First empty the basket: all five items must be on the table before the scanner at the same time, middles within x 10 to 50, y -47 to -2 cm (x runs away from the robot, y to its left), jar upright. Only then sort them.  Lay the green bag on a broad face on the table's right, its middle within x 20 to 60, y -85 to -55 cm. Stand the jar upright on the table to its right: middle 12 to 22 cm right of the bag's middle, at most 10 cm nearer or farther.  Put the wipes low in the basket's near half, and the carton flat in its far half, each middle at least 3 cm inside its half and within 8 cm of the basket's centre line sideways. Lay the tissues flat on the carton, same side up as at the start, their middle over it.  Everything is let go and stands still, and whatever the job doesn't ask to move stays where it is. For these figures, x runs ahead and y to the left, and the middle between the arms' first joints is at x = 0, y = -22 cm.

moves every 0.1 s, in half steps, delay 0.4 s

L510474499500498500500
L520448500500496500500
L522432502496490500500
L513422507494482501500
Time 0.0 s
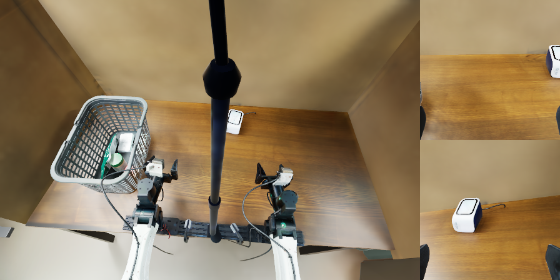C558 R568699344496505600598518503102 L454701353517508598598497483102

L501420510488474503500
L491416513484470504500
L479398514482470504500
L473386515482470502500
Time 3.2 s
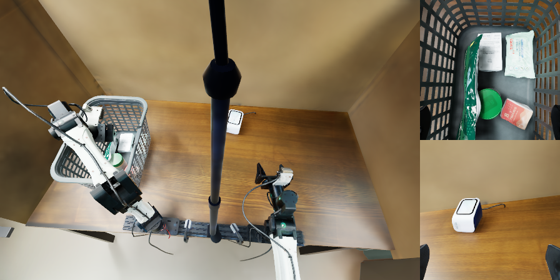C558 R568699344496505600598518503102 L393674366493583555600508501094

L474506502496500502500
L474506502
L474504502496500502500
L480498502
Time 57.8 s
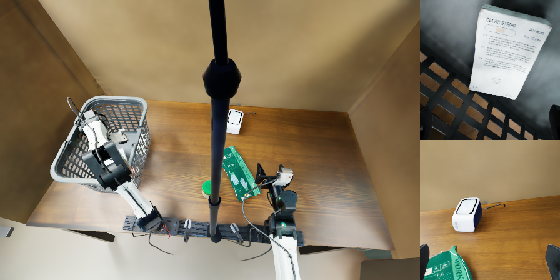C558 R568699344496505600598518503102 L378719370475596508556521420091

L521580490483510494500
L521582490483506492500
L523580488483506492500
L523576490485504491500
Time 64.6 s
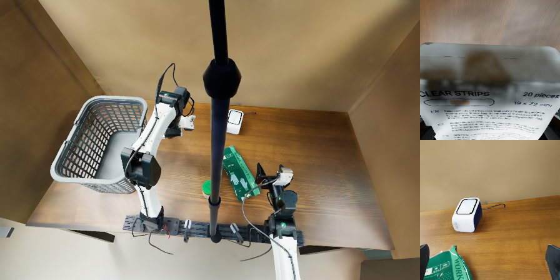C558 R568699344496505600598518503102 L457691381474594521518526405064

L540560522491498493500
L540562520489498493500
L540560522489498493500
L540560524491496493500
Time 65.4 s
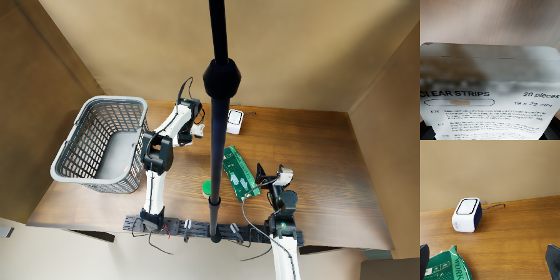C558 R568699344496505600598518503102 L466719386472596502519508402064

L521528514501498494500
L519524514503498494500
L515532507
L512536499
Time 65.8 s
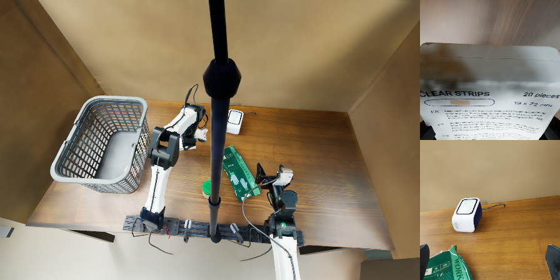C558 R568699344496505600598518503102 L469732387472596495520501402064

L510532495
L510524495
L510518497498498496500
L510514497
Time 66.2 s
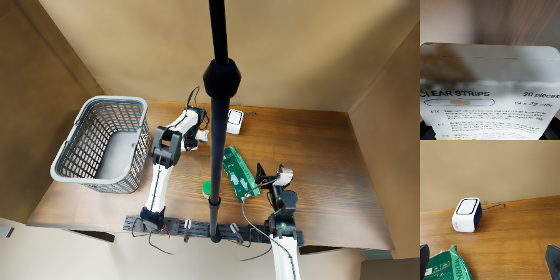C558 R568699344496505600598518503102 L471737389474596496520502402064

L510514499
L510514499
L508516499
L508512497
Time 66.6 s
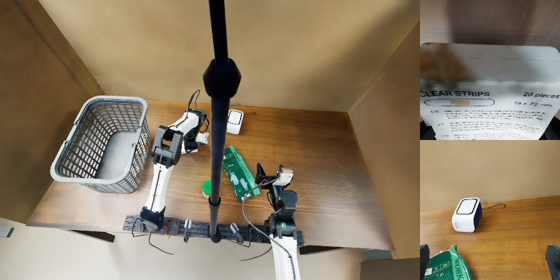C558 R568699344496505600598518503102 L471742389473596495520501402064

L508506497498500496523
L508502499498500496523
L508500499498500496512
L508500499
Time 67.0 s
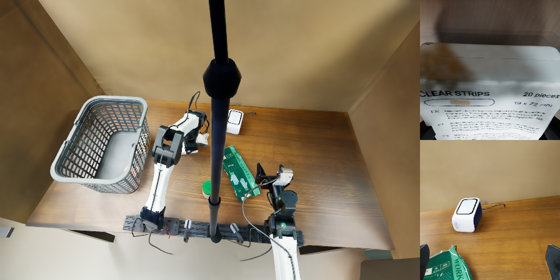C558 R568699344496505600598518503102 L471744389474596495520501402064

L508498501
L508498503
L506498503
L505496506
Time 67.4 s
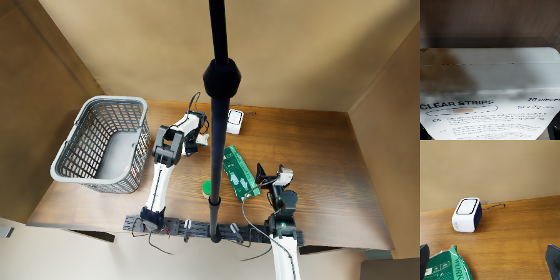C558 R568699344496505600598518503102 L471745389474596495520500402086

L505494506
L505494506
L502494504
L500496502
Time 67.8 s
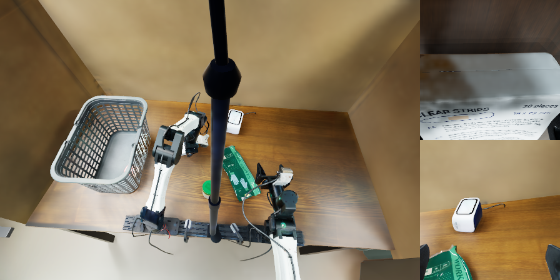C558 R568699344496505600598518503102 L472746388475597494521499402086

hold
hold
hold
L503476510504500500500
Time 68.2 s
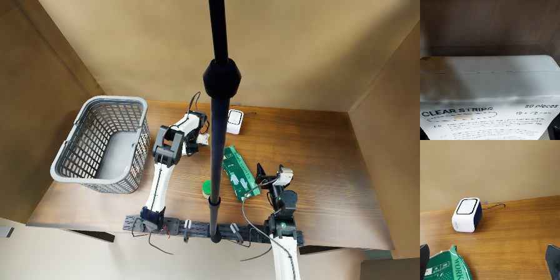C558 R568699344496505600598518503102 L472745389476597495521500402086

L508456519508500497500
L508442519510500497500
L503436512506500499500
L500424504
L501414506508498497500
L492404505512494495500
L484392504515492491500
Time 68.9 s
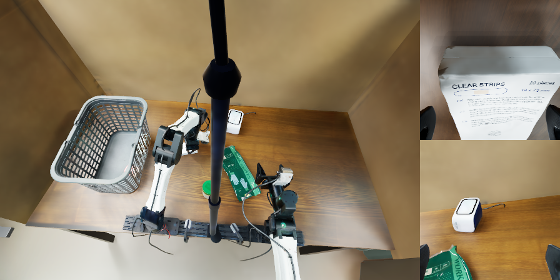C558 R568699344496505600598518503102 L473740390476597495520500402086

L472374505523484484500
L464362505528478479500
L446352505532468475500
L440350502534464473500
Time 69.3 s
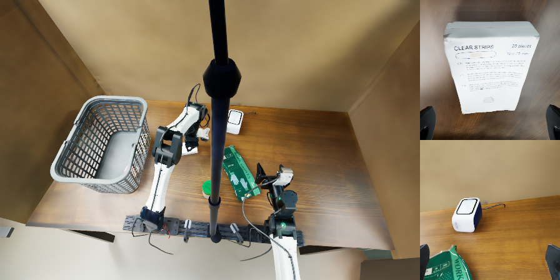C558 R568699344496505600598518503102 L472732389475597493521498402086

L438352500535462471500
L439356496537462468500
L439360492535462469500
L439364488533462467500
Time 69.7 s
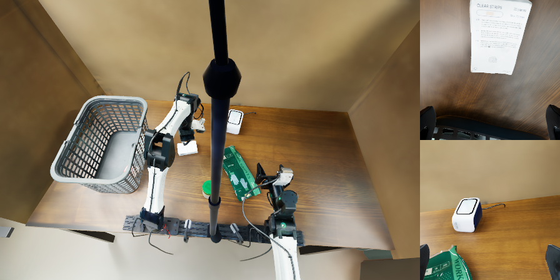C558 R568699344496505600598518503102 L468714389484599501530506405086

L437370488533460467500
L434376486533460467500
L432392486529462469500
L432406486527466469500
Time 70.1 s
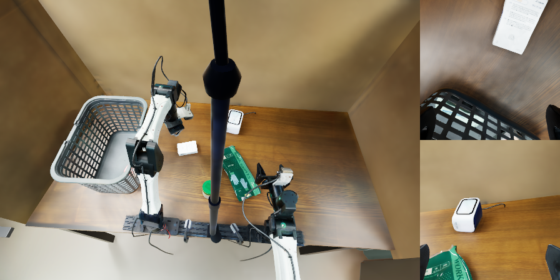C558 R568699344496505600598518503102 L458694390497599515549515414086

L429428489523470472500
L424442487519472472500
L423454489517472472500
L421460489518474474500
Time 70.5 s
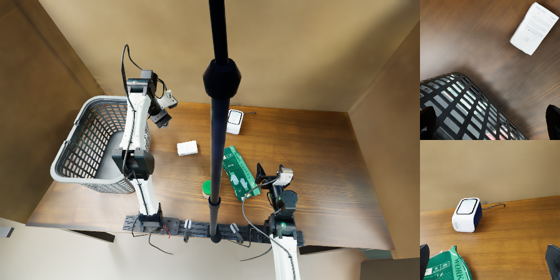C558 R568699344496505600598518503102 L446678389506596529568517429086

L423464491516474474500
L423472497516474474500
L422486501514476475500
L422506503507476471500
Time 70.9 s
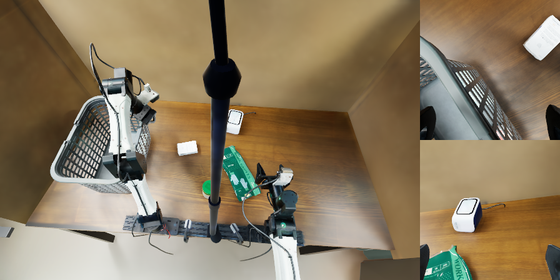C558 R568699344496505600598518503102 L432673389513592537581511443086

L427528511505476471500
L435544512503476472500
L443556511501476472500
L461576508497476472500
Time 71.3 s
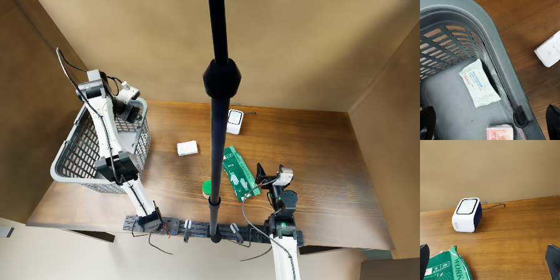C558 R568699344496505600598518503102 L419669388517588544590505456086

L475588508498478474500
L488590501496478474500
L499576494498480480500
L505566491500482484500
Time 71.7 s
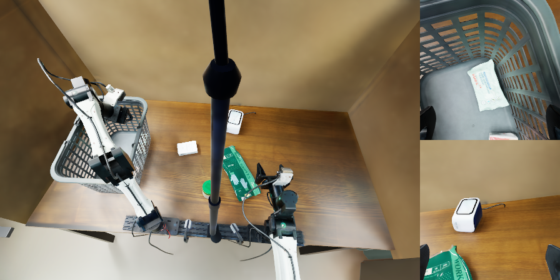C558 R568699344496505600598518503102 L407676391521584550595496468086

L511560489503484488500
L513554487503486492500
L517546484503490494500
L517536486503492494500
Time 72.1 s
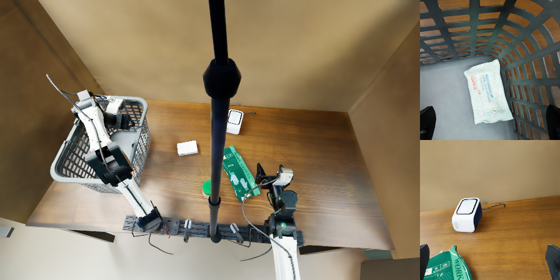C558 R568699344496505600598518503102 L404695394525584548596484477086

L515526489504494496500
L513516489506496497500
L513510491506498499500
L513504491
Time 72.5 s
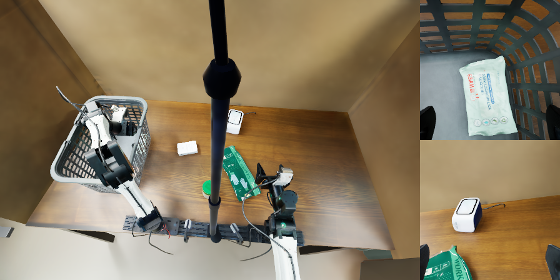C558 R568699344496505600598518503102 L405708394525583549597480483086

L513498493
L513496493
L513498493
L511498491
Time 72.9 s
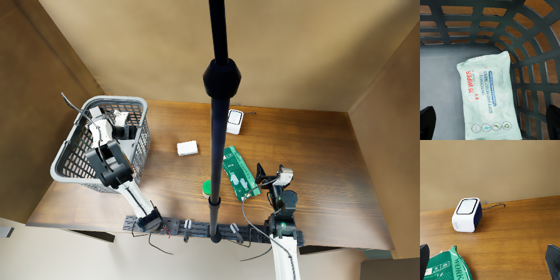C558 R568699344496505600598518503102 L406714394525583549597479485086

L511498491
L509492493
L509486493
L509484493
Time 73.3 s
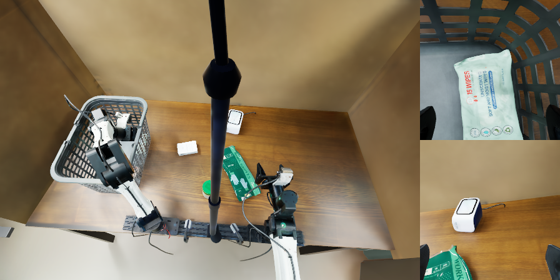C558 R568699344496505600598518503102 L406717394526583549597479485086

L509484493
L507484493
L507482493
L506484495
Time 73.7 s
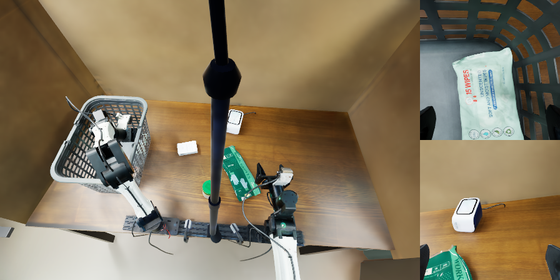C558 R568699344496505600598518503102 L407719393526583549597479485086

L506488497
L504496500
hold
hold
hold
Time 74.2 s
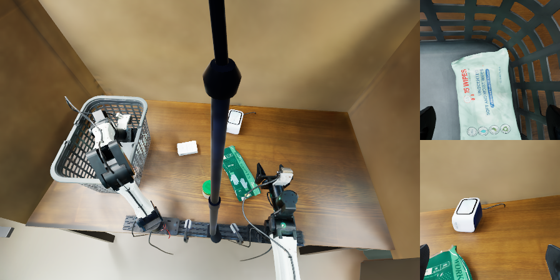C558 R568699344496505600598518503102 L407717393525582551597480485086

hold
L504522498498500500500
L510542495496502500500
L517568490490502499500
L519582488488502499500
L507592489488500499500
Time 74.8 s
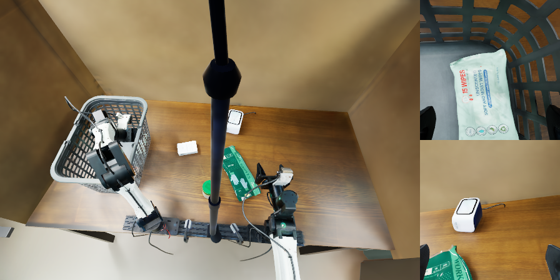C558 R568699344496505600598518503102 L408717393525582552597480485086

L497598488488498499500
L499598486486500497500
L499582486485500495500
L499560486488500497500
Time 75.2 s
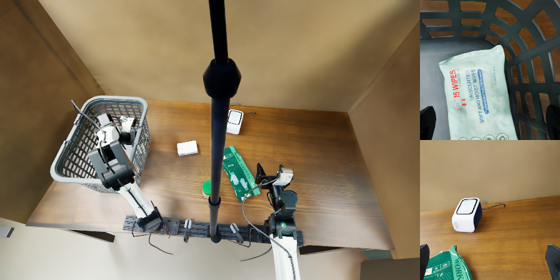C558 R568699344496505600598518503102 L410723393525581552597481483086

L499548488490500497500
L491538489492500497500
L485538489490500497500
L479536490490500497500
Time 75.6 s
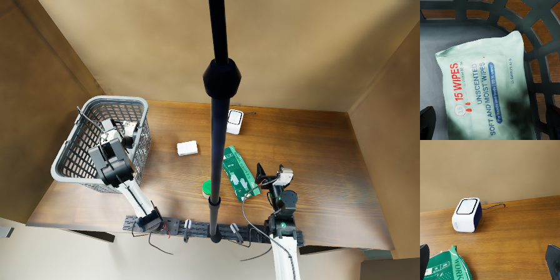C558 R568699344496505600598518503102 L410732393525582551597481484086

L475532492492500499500
L474524496
L470516501496500500495
L466514503498500500495
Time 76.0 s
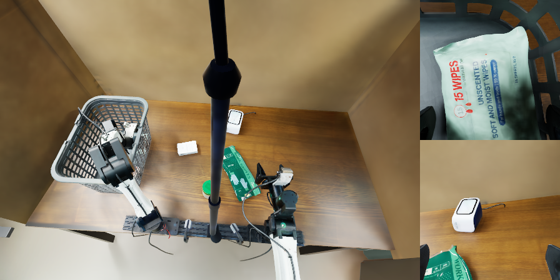C558 R568699344496505600598518503102 L410734392525583550597480484086

L464514503
L470514503498500500516
L476514502496500500516
L478514502496500500508
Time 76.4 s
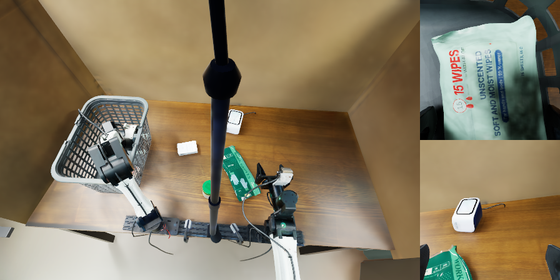C558 R568699344496505600598518503102 L409736391526583548596479484083

L478514502
L480516502
L484514500
L490512497497496508500
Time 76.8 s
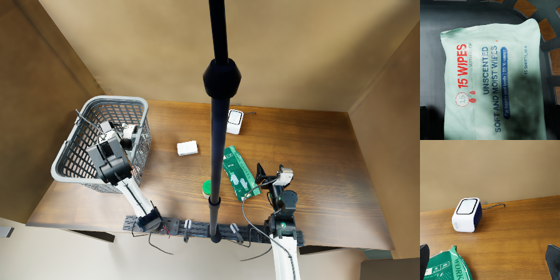C558 R568699344496505600598518503102 L407736391526583549596479484097

L494514497498492516500
L493516495498486522500
L501518486494482523500
L508516481492484517495
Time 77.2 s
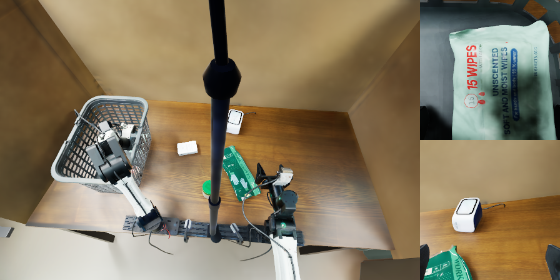C558 R568699344496505600598518503102 L405736392526583549596479484097

L506514479491488511495
L506512479490490505494
L510510479492492503494
L512508479492492501494
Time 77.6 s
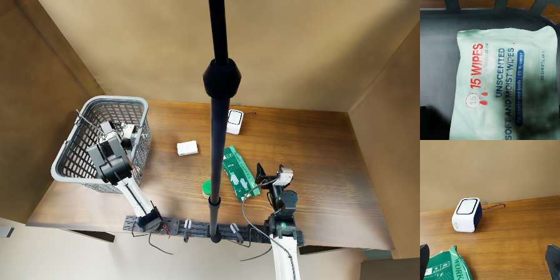C558 R568699344496505600598518503102 L403738394516584552599489487096

L512508479492494501494
L514508481492494501494
L513508485494496499494
L511508489496498498494
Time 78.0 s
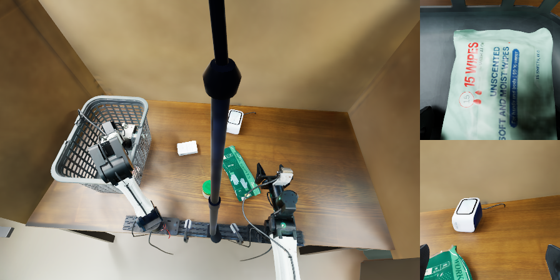C558 R568699344496505600598518503102 L402738394512584552599493489088

L509506493498500498494
L508506495498500498494
L506506497498500498494
L506506497498502498494
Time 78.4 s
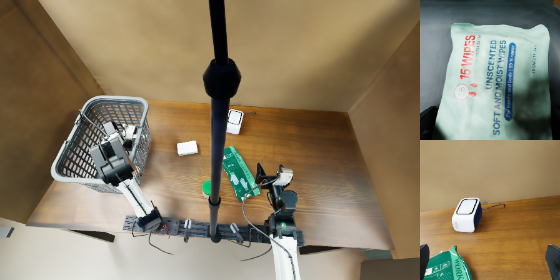C558 R568699344496505600598518503102 L403739392510586551599494492081

L506504499500502498495
L504504500500502498507
L504504500
L504504500
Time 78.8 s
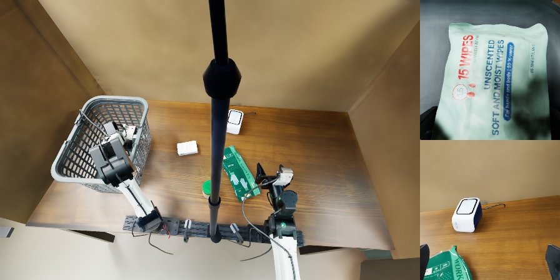C558 R568699344496505600598518503102 L403739392509586550600494493078

L504504500
L504504500
L504504500
L504504500
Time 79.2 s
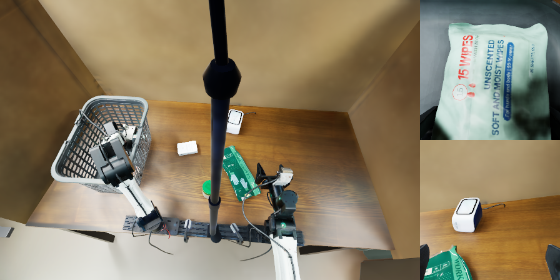C558 R568699344496505600598518503102 L403739392509586550600494493077

L504504500
L504504500
L497478510502502500500
L490454521506500501500
L486434521506500503500
L480416526511500505500
L471392531515500511500
L461368536519498514500
L456342540526498518500
L454356543530498519500
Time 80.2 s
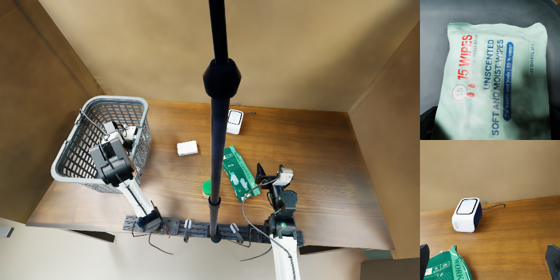C558 R568699344496505600598518503102 L405738389514588545599489492077

L453348539530498519500
L460340524524500518500
L460358526526498518500
L456340528530498521500
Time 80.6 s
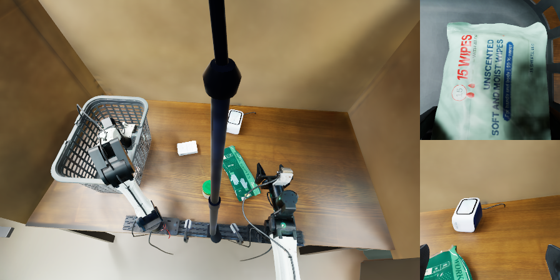C558 R568699344496505600598518503102 L406731388516589541599485492077

L460366522526498520500
L463344516526498520500
L470322503526498520500
L467338509528498521500
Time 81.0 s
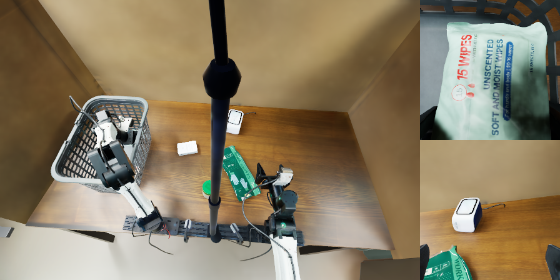C558 R568699344496505600598518503102 L406720389517589542599485492077

L472322505532498523500
L474362502526496520500
L481344494526496520500
L498326482524498518500
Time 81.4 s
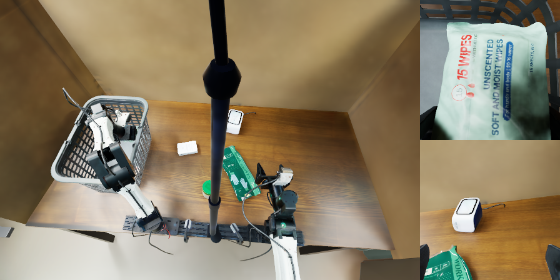C558 R568699344496505600598518503102 L407707387518590541598485491077

L495344488526498520500
L503340486528498521500
L526364475522498518500
L542374476522500520500
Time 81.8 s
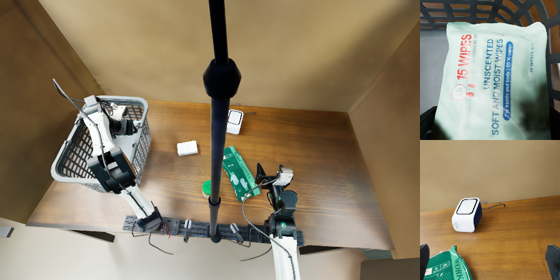C558 R568699344496505600598518503102 L408694385517589541598485491077

L552386473520498520500
L557400468520498518500
L565412470520498516500
L565426466517498514500
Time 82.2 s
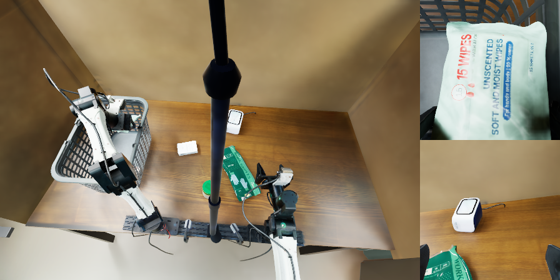C558 R568699344496505600598518503102 L413680381517589542598486489077

L563450462513494515500
L559466462511494515500
L557470466513492515500
L549478469515492515500
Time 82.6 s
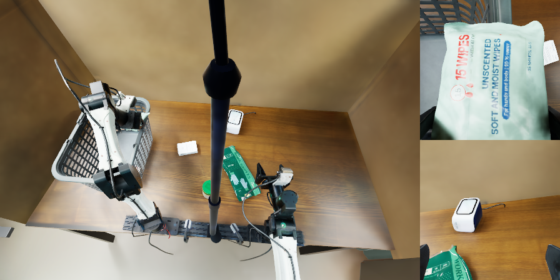C558 R568699344496505600598518503102 L426672377516589543598490484077

L544490472517492512500
L540498472517492512500
L532508475519492510500
L526514477519492510500
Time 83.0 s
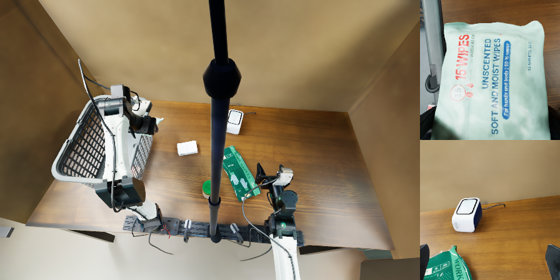C558 R568699344496505600598518503102 L441673371516590540598492480077

L520520478519492508500
L518524482519492508500
L517528486521494506500
L515528489521494506500
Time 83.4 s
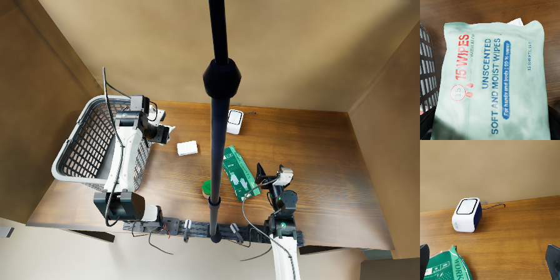C558 R568699344496505600598518503102 L452681365515591540597494477077

L513530489521494506500
L511530493521494506500
L512530495520494504500
L510530497520494504500
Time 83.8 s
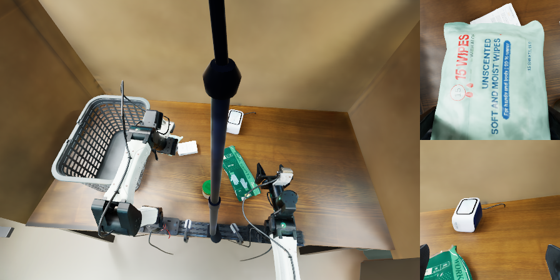C558 R568699344496505600598518503102 L459693360516591539596495474077

L510532501520494504500
L510532503520496504500
L511534505520494504500
L509536507520494502500
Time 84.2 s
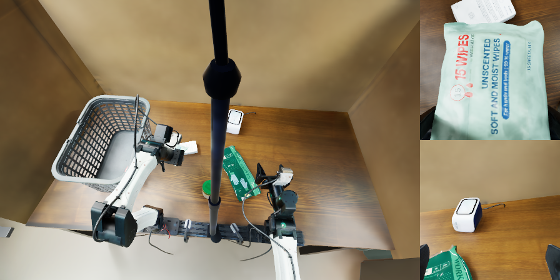C558 R568699344496505600598518503102 L464706355516590540596496471077

L509536511520494502500
L505538516520492502500
L504540520518492502500
L498542520516492502500
